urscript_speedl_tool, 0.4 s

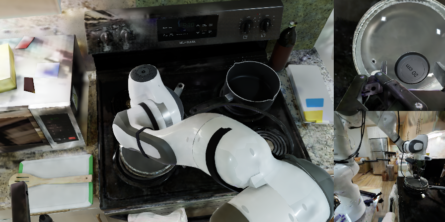R -55 955 534, 1 100 -1, -94 0 -34, 76. Camera 1068, 0 83 56, 100 -1 0

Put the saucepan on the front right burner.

speedl(in_tool([-0.022, -0.056, -0.104, 0.00, -0.01, 0.02]), a=5)
rq_move(35)
